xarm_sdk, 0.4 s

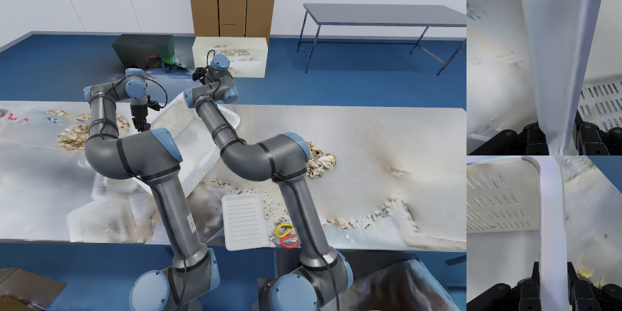R 866 147 276, 34 37 -87, 81 -58 7, 25. L 666 445 198, -35 9 -93, -61 -78 16, 25. Camera -67 -30 923, 65 1 -76, 2 -100 1
right.set_servo_cartesian([866.4, 146.8, 275.9, 175.4, -29.7, 56.6])
right.set_gripper_position(243)
left.set_servo_cartesian([666.4, 444.6, 198.0, 170.5, 19.0, -41.2])
left.set_gripper_position(238)

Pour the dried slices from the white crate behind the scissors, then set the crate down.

right.set_servo_cartesian([867.3, 148.0, 248.5, 179.2, -30.0, 54.4])
right.set_gripper_position(0)
left.set_servo_cartesian([664.8, 451.0, 190.7, 170.1, 22.5, -41.2])
left.set_gripper_position(4)
